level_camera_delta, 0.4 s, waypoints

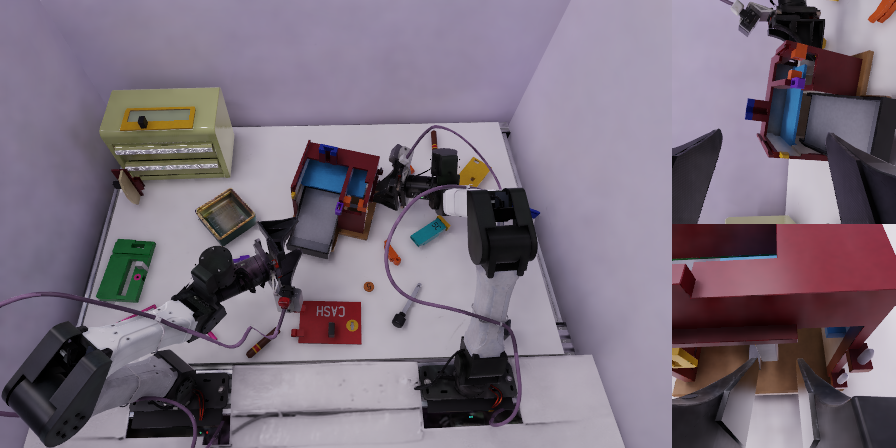R 112 888 623, -93 24 28, 29 1 96, 32. L -74 769 417, 87 9 49, 7 95 -30, 86. Camera 958, 1 86 51, 100 -1 0

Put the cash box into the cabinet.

R512496487499496501499 L500500500500500500501
